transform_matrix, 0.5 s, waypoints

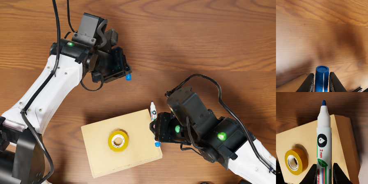R 192 -31 155, 23 51 -83, 2 -86 -51, 15. L 351 47 151, 17 -56 -81, 9 -81 58, 15. Camera 24 36 908, 33 -3 -94, 0 -100 3
right matrix: 0.973 0.022 0.229 0.192 -0.100 -0.857 0.506 -0.031 0.208 -0.515 -0.832 0.155; gripper: 0.015
left matrix: 0.982 0.090 0.168 0.351 0.171 -0.808 -0.564 0.047 0.085 0.582 -0.809 0.151; gripper: 0.015

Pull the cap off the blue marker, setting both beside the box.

right matrix: 0.919 0.252 0.302 0.176 0.205 -0.962 0.178 -0.109 0.336 -0.102 -0.936 0.084; gripper: 0.000
left matrix: 0.962 0.132 0.240 0.237 0.209 -0.919 -0.334 0.150 0.176 0.372 -0.912 0.183; gripper: 0.000
